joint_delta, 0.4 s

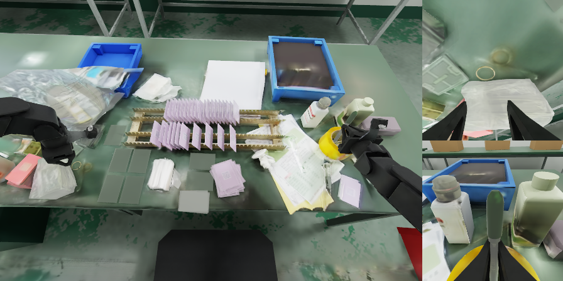R joints -4 43 25 -69 -49 -3 -12, 574 -436 85, 96 0 -28, -1 -100 -1, 8. L joints 60 -58 -101 66 52 -36 -54, 468 489 70, -14 26 -96, -86 -51 -1, 47. Torso joints 20. Base. Camera 217 24 618, 50 0 -87, 0 -100 0

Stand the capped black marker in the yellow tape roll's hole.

R500500500500504499499527 L500500500500500500500501 B500500500
